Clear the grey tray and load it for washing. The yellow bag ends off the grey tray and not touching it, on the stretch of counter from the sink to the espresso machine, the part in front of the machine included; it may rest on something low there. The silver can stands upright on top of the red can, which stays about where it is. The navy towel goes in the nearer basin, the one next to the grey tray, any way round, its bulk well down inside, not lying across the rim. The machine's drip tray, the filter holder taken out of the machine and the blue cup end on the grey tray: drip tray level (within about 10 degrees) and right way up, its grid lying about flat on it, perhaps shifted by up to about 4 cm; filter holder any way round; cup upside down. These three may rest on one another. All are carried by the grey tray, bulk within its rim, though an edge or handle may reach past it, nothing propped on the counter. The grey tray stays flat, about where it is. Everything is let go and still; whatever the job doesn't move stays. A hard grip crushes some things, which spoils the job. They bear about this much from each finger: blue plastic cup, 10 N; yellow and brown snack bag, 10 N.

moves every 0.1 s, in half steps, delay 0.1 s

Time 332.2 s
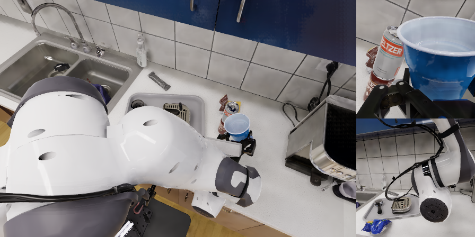C557 R566665346549517586581455463072e471555272

R436426518481472451500
R436432516483472450500
R438438516484474448500
R438444516484474448500
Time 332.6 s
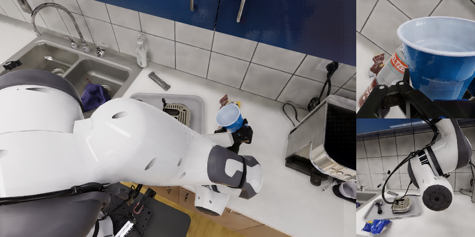C557 R559655350539515591573435480072e465551271

R438448518486474448500
R439450520488474447500
R439454520490474447500
R440458517490474447500
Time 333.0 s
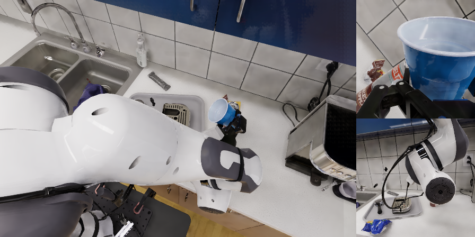C557 R552649354528512595557418494072e461549271

R440462517492474447500
R442462517494474446500
R442466519494474446500
R442468519496476446500
